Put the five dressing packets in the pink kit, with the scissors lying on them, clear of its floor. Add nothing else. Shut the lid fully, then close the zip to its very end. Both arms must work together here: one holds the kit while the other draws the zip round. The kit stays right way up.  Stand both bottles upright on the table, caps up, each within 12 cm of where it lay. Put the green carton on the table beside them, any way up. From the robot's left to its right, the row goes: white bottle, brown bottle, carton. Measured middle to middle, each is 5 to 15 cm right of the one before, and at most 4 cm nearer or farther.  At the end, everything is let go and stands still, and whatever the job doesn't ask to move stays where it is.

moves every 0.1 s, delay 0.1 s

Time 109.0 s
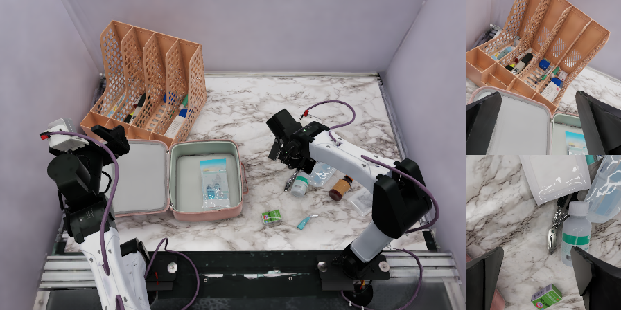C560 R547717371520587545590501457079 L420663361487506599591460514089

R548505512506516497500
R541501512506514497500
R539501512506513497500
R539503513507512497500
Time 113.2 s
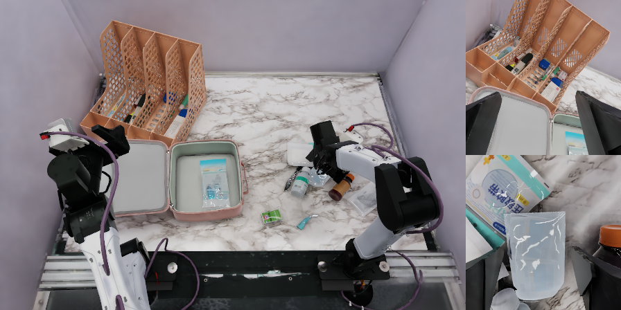C560 R581736376540581542571501430079 L420663361487506599591460514089

R497516495497500501500
R497514495497500500500
R497512495497500501494
R497511496497500500494
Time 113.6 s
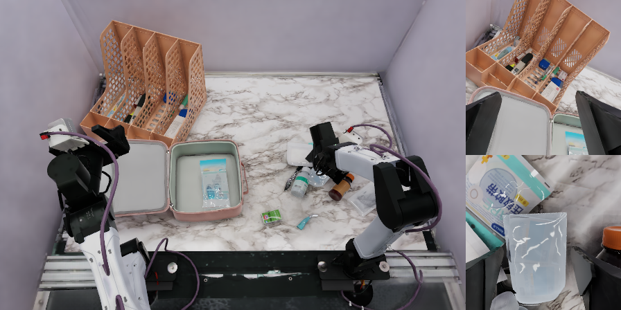C560 R581737376540581543571502430077 L420663361487506599591460514089

R497511495496500500488
R497511495496500500488
R497510495497500500488
R497505496498500501488
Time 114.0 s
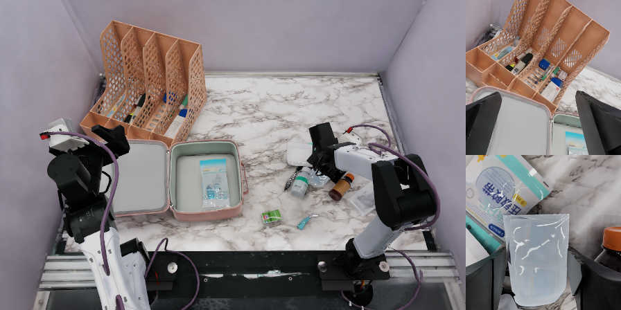C560 R582738376541581541571500430062 L420663361487506599591460514089

R496505496498499502488
R496505496498500502488
R496505496498500502488
R495505496498499502494
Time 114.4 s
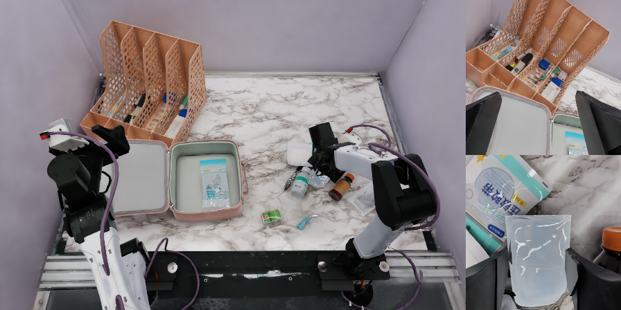C560 R582738376541581541571500430059 L420663361487506599591460514089

R496505496498500502494
R499497500498499502494
R503489503498500502504
R507483507
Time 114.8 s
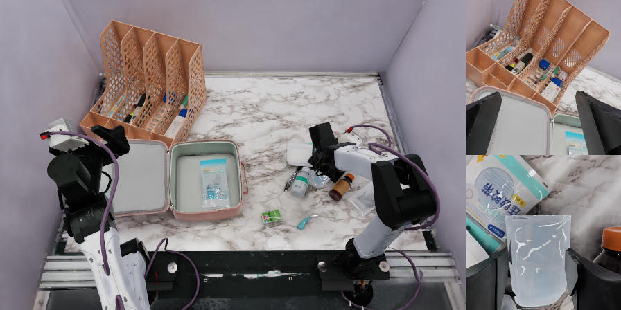C560 R582738376541581541571500430059 L420663361487506599591460514089

R510477512
R509470514
R506466511
R502472506500497501500
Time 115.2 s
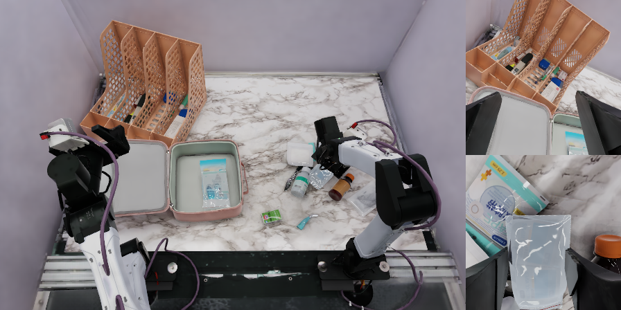C560 R585734379541582539570499428059 L420663361487506599591460514089

R501478502500497501500
R501483502
R501486503
R500486504
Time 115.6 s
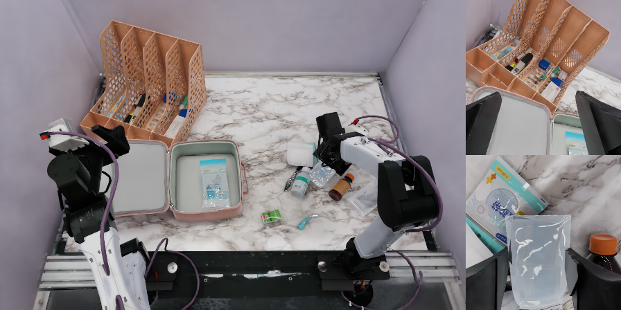C560 R585732378541583538570498429059 L420663361487506599591460514089

R500485505
R499486505
R499489505
R499496502
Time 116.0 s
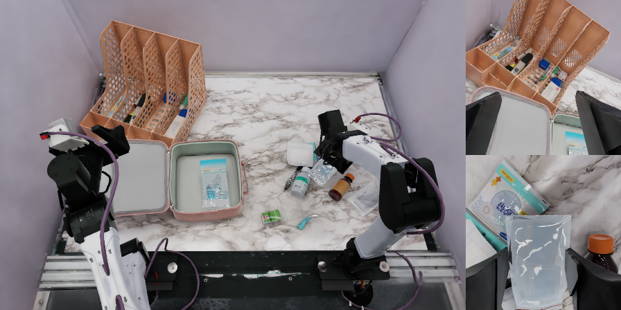C560 R585728379540582541571500430059 L420663361487506599591460514089

hold
R500503498
R501503499
R501502499
R501502499
R500502499
R500502499
R500502499
R500502499
R500502499
R500502499
R500502499
R500502499
R500502499
R500502499
R500502499
R482489497501496501500
R465476495503493501500
R453471493502490502500
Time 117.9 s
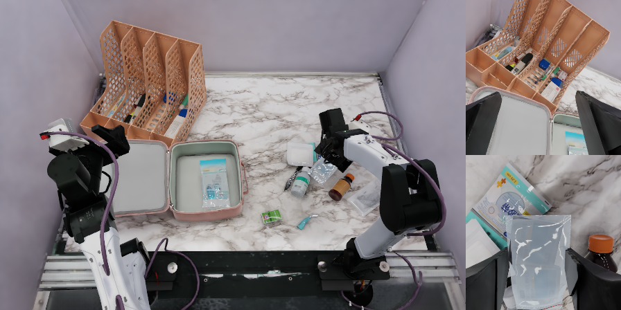C560 R583728378539583540573499432059 L420663361487506599591460514089

R449464495504490502500
R461466499504494502500
R465469496503496502500
R466471494502496501500
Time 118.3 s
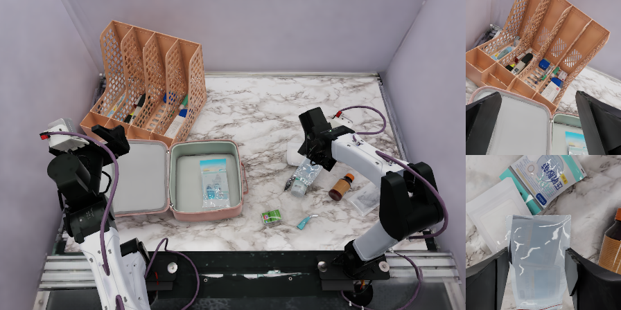C560 R568721377531583546581502442059 L420663361487506599591460514089

R466471494503495501500
R463472495503495501500
R463474495503495501500
R466476496503496501500
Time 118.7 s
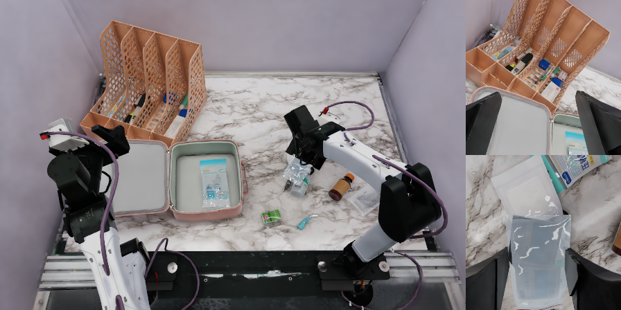C560 R555714375525584549586504449059 L420663361487506599591460514089

R463481496503495500500
R462486495502495499500
R464489495502495499500
R461491495502494500500
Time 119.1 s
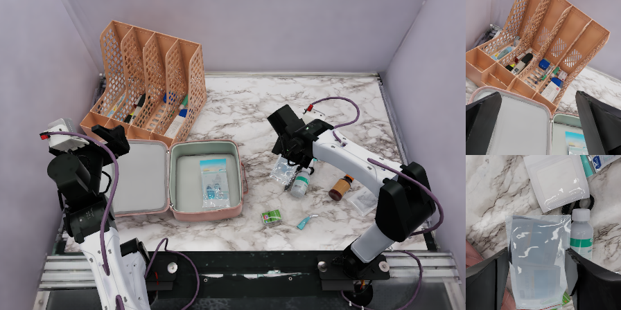C560 R542710373519584552590506457059 L420663361487506599591460514089

R461491496503494500500
R462492497503495500500
R459493497503494501500
R458494497503494501500
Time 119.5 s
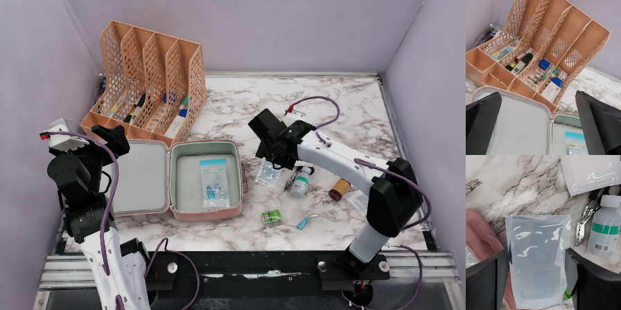C560 R530710370513584553594508466059 L420663361487506599591460514089

R460494498503495501500
R457494497503494501500
R456494496503494501500
R459493496503494501500
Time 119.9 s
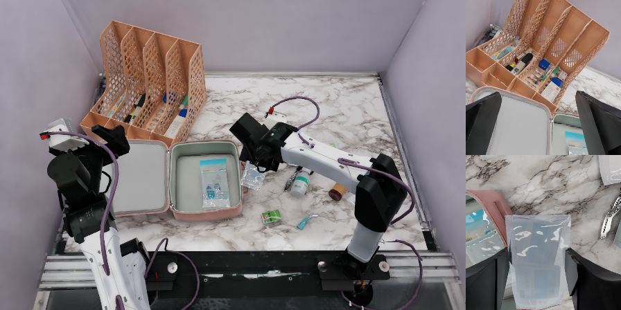C560 R519710369507583555596509473059 L420663361487506599591460514089

R457493496503493502500
R457494496503493502500
R458494496503493502500
R455495495502492502500
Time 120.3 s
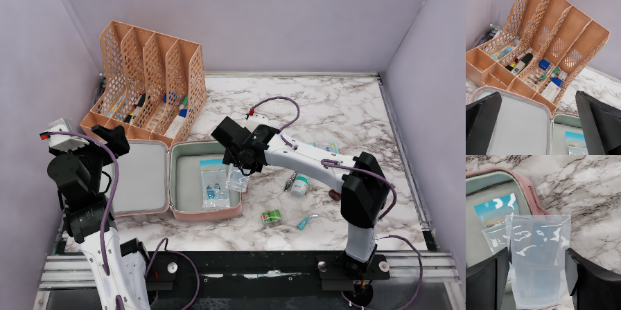C560 R504709367500583556598512482059 L420663361487506599591460514089

R454495493502492502500
R456495494501492502500
R455495492501491501500
R455496491500490501500
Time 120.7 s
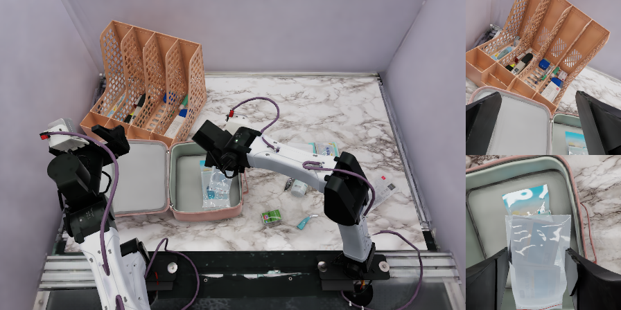C560 R491709366494582557598514490059 L420663361487506599591460514089

R452496490500489501500
R451497488500488501500
R451498486500487501500
R452498486499487501500
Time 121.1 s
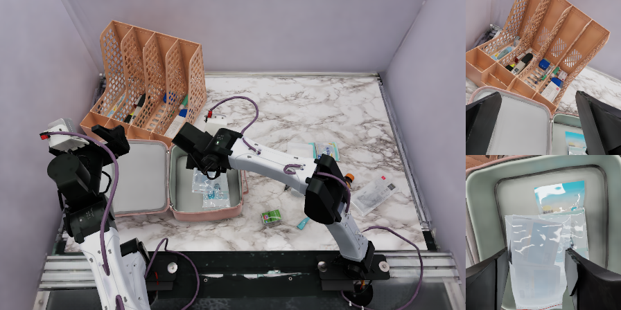C560 R476709365487581558599517499059 L420663361487506599591460514089

R466498488499490500500
R479506490499492499500
R491514491499495498500
R495526493499496499500
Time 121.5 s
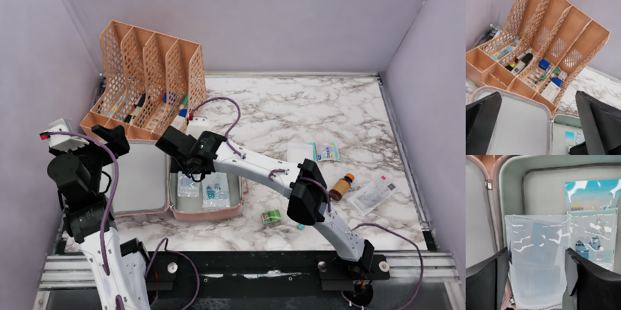C560 R467710363482581556598518506059 L420663361487506599591460514089

R494539494499497499500
R493542495500497501500
R488522498501497504500
R485515500502497506500
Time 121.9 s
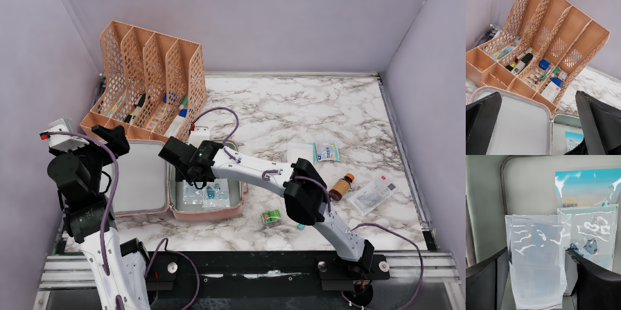C560 R470724361487583554599512506059 L420663361487506599591460514089

R484510500502498506500
R488515499502498505500
R491516498501498503500
R491515498501498503500
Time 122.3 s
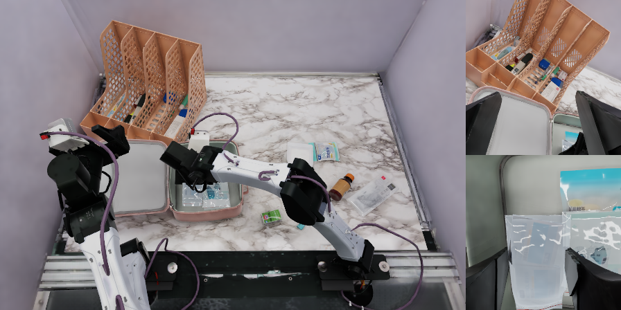C560 R468728362484582555599515507059 L420663361487506599591460514089

R490511498501498503500
R490511498501498503500
R492513497
R493514497
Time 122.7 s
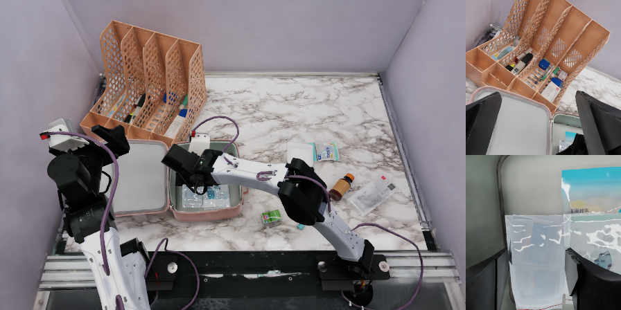C560 R468729362483581555598516507059 L420663361487506599591460514089

R493515497
R493512497
R493509497
R494506497500498501514
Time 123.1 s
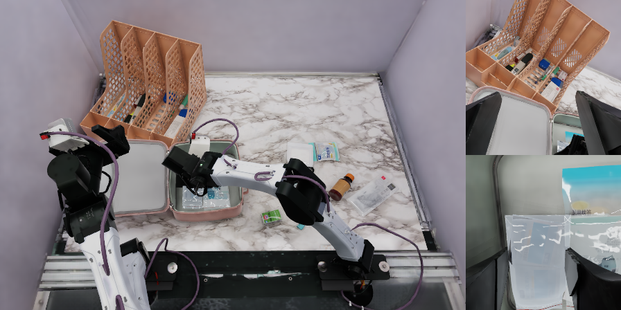C560 R467732362482581556598517507059 L420663361487506599591460514089

R494505497500498501512
R495505496500498500510
R495505496
R496505496
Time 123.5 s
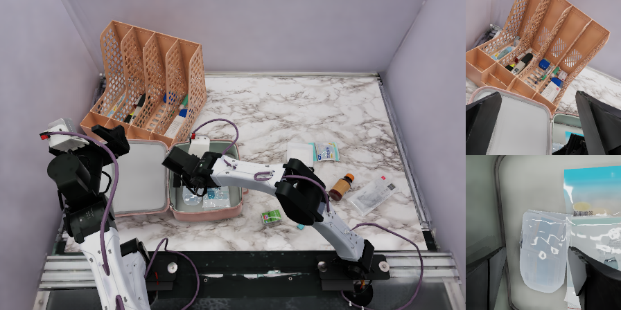C560 R467732363482581556598517507072 L420663361487506599591460514089

R496504496
R497503497
R498503497
hold
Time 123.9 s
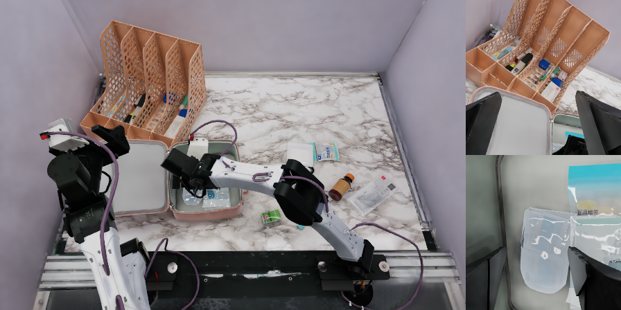C560 R466734361482581555598516509072 L420663361487506599591460514089

R500497501
R500495502
R500495502
R500495502
R500495502
R500495502
R500495502
R500495502
R500495501
R499495501
R499495500
R499495501
R500495501
R500496501
R499496501
R499496501
R499496501
R500497500
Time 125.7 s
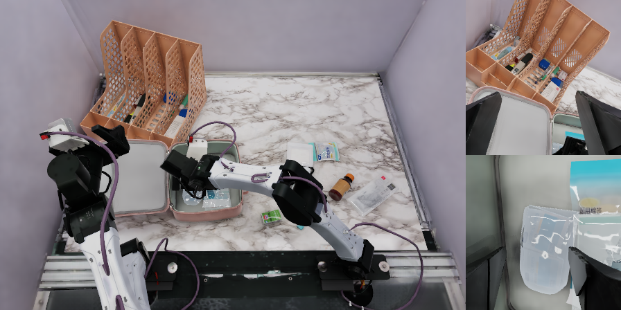C560 R466734361481581555598517509071 L420663361487506599591460514089

R500498500
R500498500
R501498500
R501498500
R501474500500500501500
R500449500501500502500
R502426501501500503500
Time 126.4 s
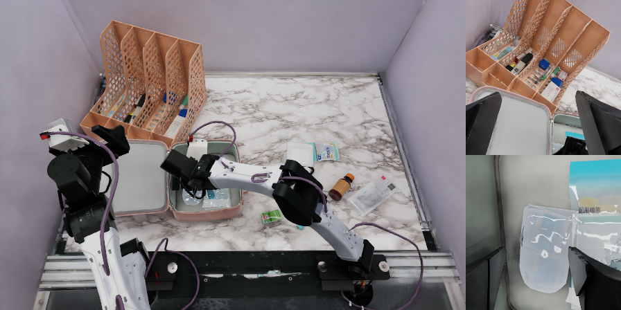C560 R466731361482582555598516509071 L420663361487506599591460514089

R504413501502500505500
R526429504501501502500
R546452506498502498500
R558486510496503493505
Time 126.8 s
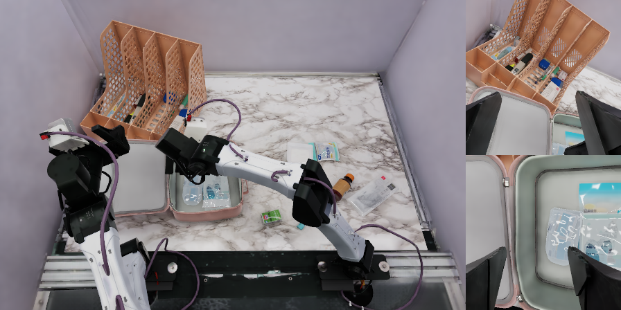C560 R467702362474577559596525510071 L420663361487506599591460514089

R560508515494504490505
R555523515493503489500
R549529512492501489500
R547528509492500490500
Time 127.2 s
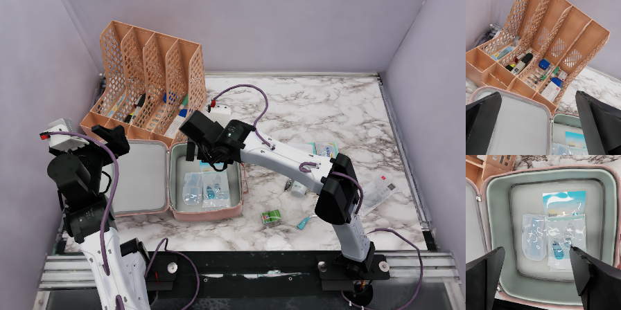C560 R484701368483580557598519503076 L420663361487506599591460514089

R545523509493500492500
R545517510494501494506
R545516511494501495506
R537515510494500496505
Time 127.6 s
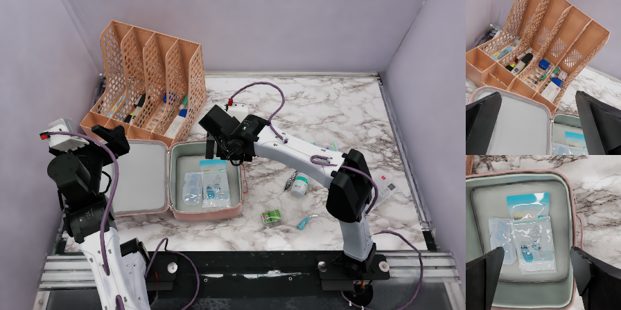C560 R499704371490584554599512499081 L420663361487506599591460514089

R537515511494500496500
R537516511494500496500
R539517509494500496500
R542517510494500496505
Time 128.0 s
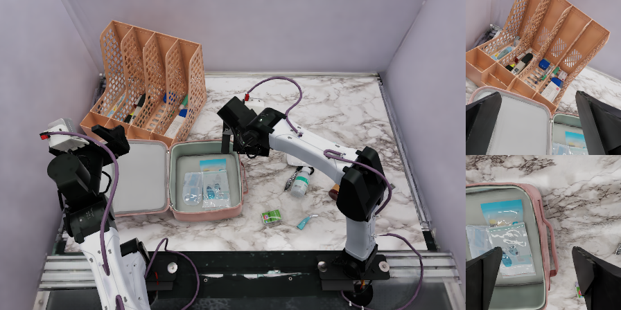C560 R511706375495586550600508496082 L420663361487506599591460514089

R542516511494500497505
R538516510494500497500
R538519511493500497500
R537523510493500498500
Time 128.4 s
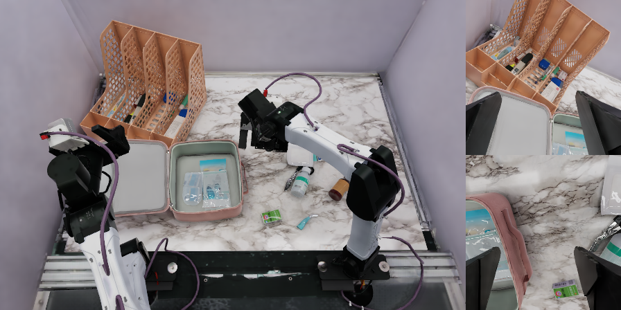C560 R524707380499588547600505493086 L420663361487506599591460514089

R533524508493499498500
R535527508493499498500
R533528509494499499500
R536531510494499499500
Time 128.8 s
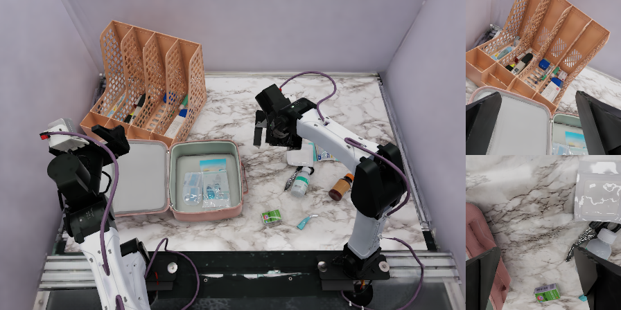C560 R536712383503591542600501491086 L420663361487506599591460514089

R526526507495499500500
R526525508495499501500
R525526509496499502500
R529529509495499501500
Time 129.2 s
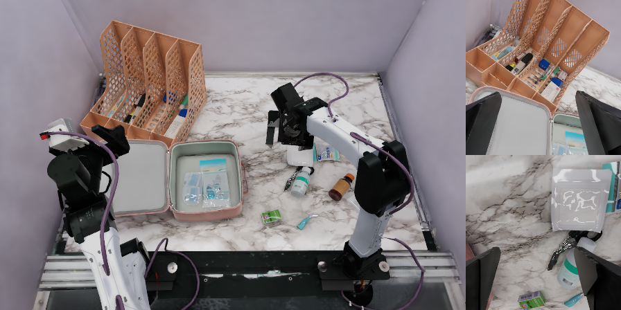C560 R545716386504592539599500489086 L420663361487506599591460514089

R525527507496500501500
R520525506496499501500
R514526504496498501500
R514526503495498501500
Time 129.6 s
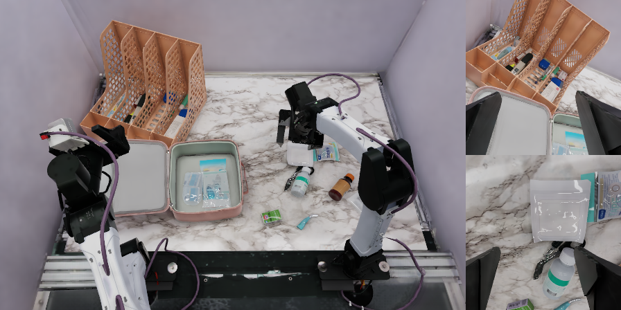C560 R553719388505592538599500487086 L420663361487506599591460514089

R514526502495499501500
R512527501495499501500
R510528500494499500500
R509528499494499500500
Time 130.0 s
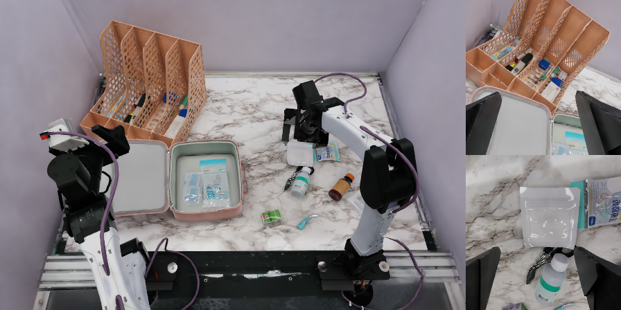C560 R557720390505592538599500487086 L420663361487506599591460514089

R509528499494500500500
R509529499494500500500
R508530499494500500500
R505530497494499500500
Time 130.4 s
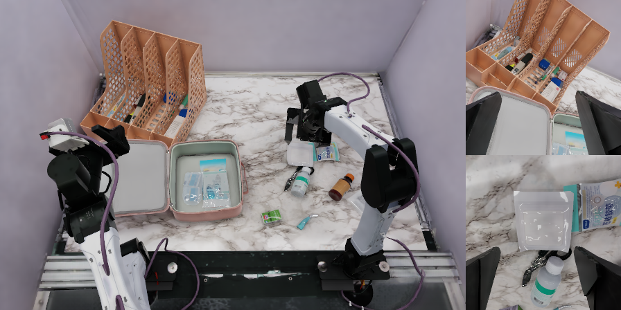C560 R559720391505592538599500487086 L420663361487506599591460514089

R503529496494499501500
R502527495494499501500
R502526496494499501500
R502525496494500500500
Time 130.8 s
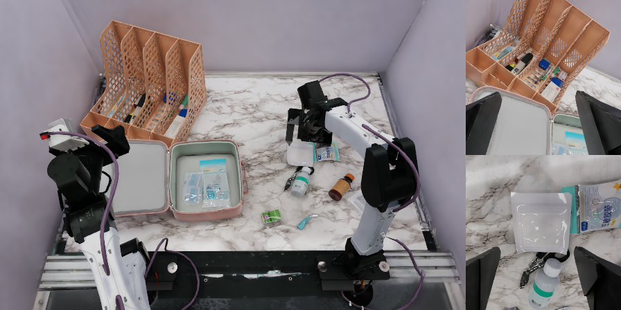C560 R560721391505592538599500487086 L420663361487506599591460514089

R502525496494500500500
R501523496494500500500
R501515496496500500500
R500505499
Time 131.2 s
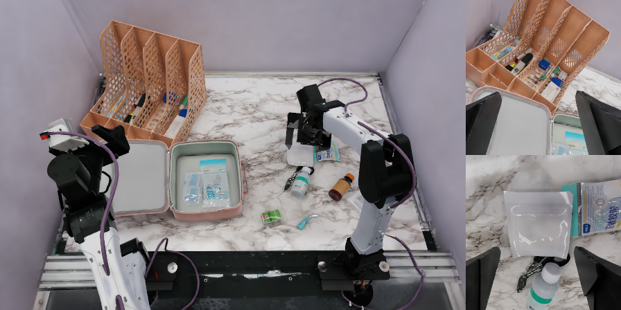C560 R560728390505595532599499487086 L420663361487506599591460514089

R499498501
R499497502
R500497501
R500497500
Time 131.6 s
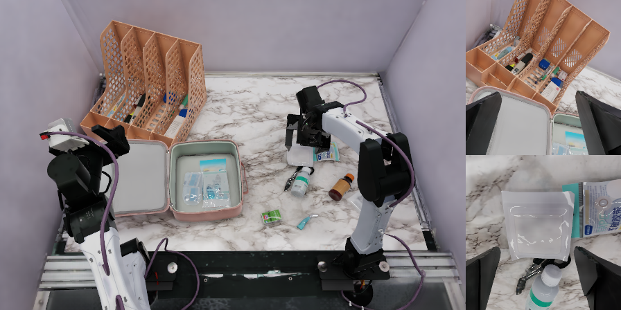C560 R560728390505594533599500487086 L420663361487506599591460514089

R500497500
R500497500
R500497500
R500497500
R500497500
R500498500
R500498500
R500498500
R500498500
R500498500
R500498500
R500498500
R500498500
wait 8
R500504500
R500508500
R501511500
R501511500
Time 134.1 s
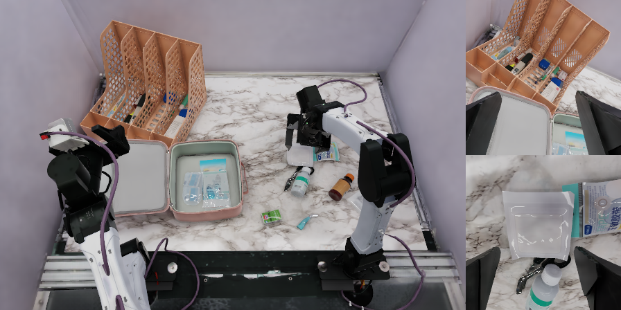C560 R560728390505594533599500487086 L420663361487506599591460514089

R500512501500500500494
R500513502500500500494
R500516502500500500494
R500516501
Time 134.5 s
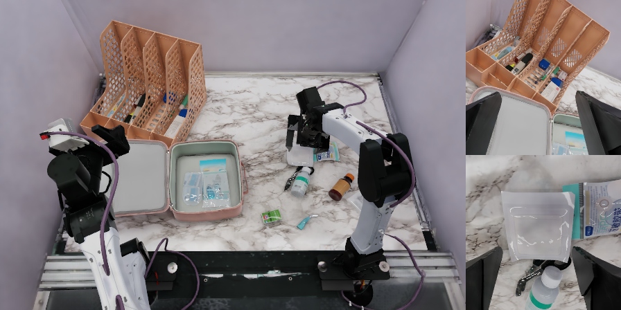C560 R560729390504594533599500487081 L420663361487506599591460514089

R500515501500500500509
R500513501499500500509
R500512501499500500507
R501511501
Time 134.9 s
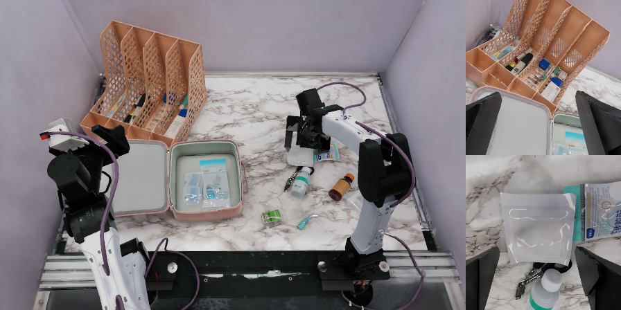C560 R560730390504594534599500487089 L420663361487506599591460514089

R501511501
R501511500
R501511499
R501509498
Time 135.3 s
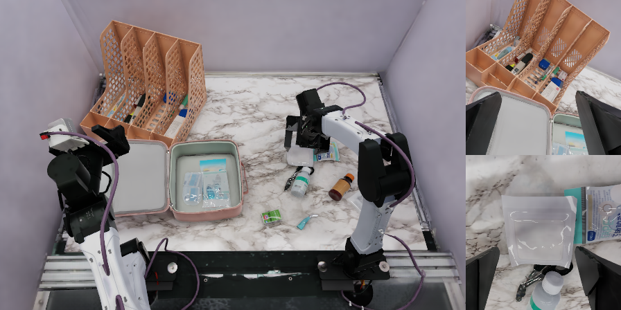C560 R560732390504594534599500487089 L420663361487506599591460514089

R501505499
hold
hold
hold
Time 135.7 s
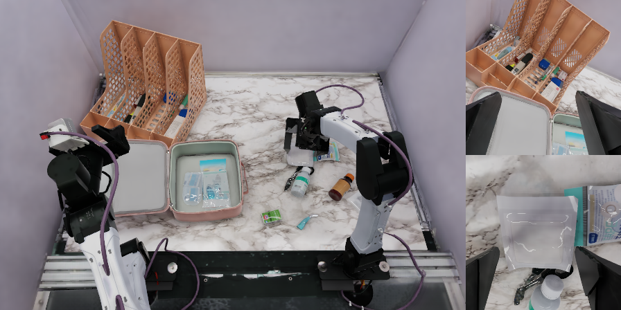C560 R560733390504594533599500487089 L420663361487506599591460514089

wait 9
R500502500
R500505500
R500510500
R500515500
R500518499
R500519498
R500515498
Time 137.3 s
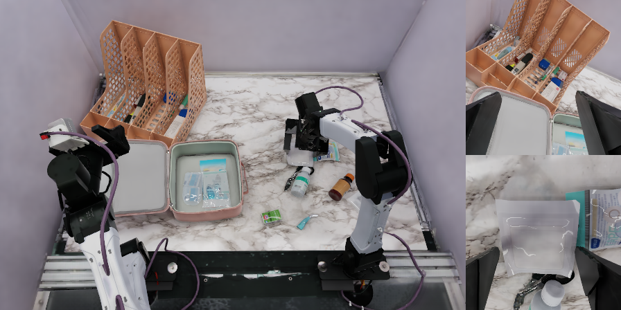C560 R560736390504594533599500487089 L420663361487506599591460514089

R500512499
R500511499
R500512499
R501513498
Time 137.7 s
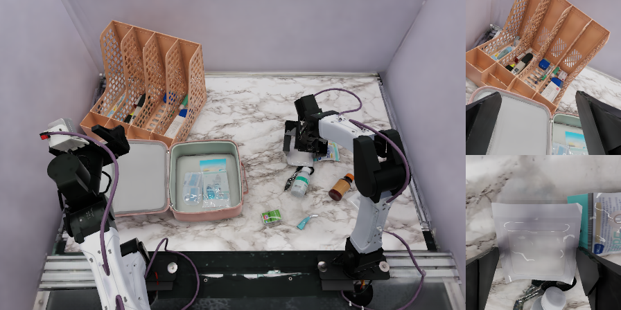C560 R560738391504594534599500487089 L420663361487506599591460514089

R501513497
R501510497
R501509497
R501509498
